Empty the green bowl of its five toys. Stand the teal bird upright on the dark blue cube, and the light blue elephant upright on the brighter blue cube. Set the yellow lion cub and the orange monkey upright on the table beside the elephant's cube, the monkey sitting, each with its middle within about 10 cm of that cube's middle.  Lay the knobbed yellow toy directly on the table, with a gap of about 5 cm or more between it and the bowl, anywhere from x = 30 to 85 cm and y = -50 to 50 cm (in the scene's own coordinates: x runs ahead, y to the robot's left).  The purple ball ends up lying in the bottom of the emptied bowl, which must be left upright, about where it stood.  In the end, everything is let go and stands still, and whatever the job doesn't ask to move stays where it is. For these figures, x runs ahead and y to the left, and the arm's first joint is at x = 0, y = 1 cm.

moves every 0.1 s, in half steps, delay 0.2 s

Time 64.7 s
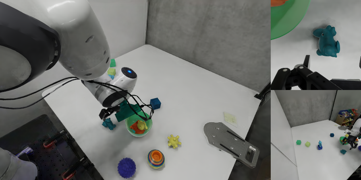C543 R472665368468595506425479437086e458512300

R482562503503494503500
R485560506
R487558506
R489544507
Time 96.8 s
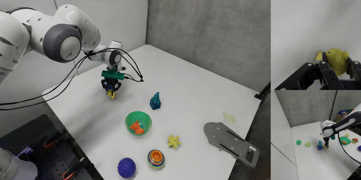C543 R463673422482593467402482504032e440542353

R500512513508498502490
R500512513508498502490
R500512513508498502490
R500512513508498502490
R499510510507498504490
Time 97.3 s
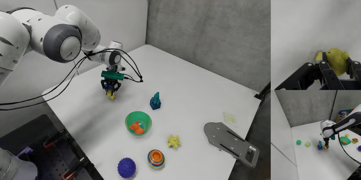C543 R463674422482593467402482504032e440542353

R501506504
R501504503
hold
hold
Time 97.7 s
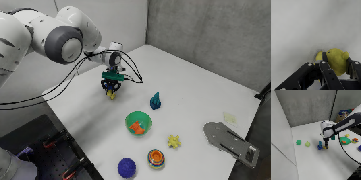C543 R463675423481593470402481503032e441543353

hold
hold
hold
hold
